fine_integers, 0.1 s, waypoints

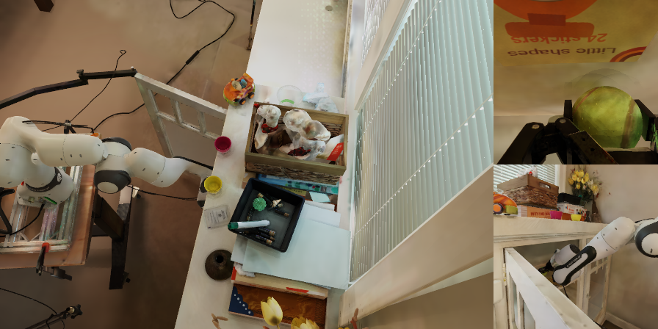R 901 -125 -353, 77 -16 -62, 21 98 0, 62. Camera 759 -647 1150, 2 45 -89, 100 -4 1
90064,-12492,-35282,2412,22275,-1117,6219

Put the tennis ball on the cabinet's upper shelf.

89665,-12474,-36282,2444,22244,-1053,2276
